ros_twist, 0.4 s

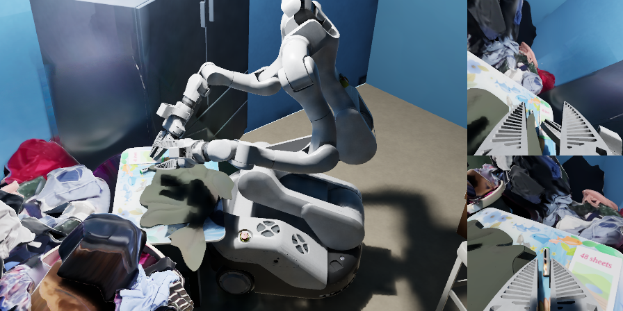R 535 82 65, 47 54 -70, 69 -72 -10, 21. L 471 236 176, 84 -36 -39, 13 -58 81, 70. Base. Camera -24 1771 1263, 12 -82 -56, -99 -14 0

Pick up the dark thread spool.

right_twist: {linear: {x: -0.006, y: -0.003, z: -0.019}, angular: {x: -0.16, y: -0.03, z: 0.02}}
right_gripper: {position: 0.028}
left_twist: {linear: {x: 0.000, y: 0.000, z: 0.000}, angular: {x: 0.00, y: 0.00, z: 0.00}}
left_gripper: {position: 0.069}
cmd_vel: {linear: {x: 0.000, y: 0.000}, angular: {z: 0.000}}
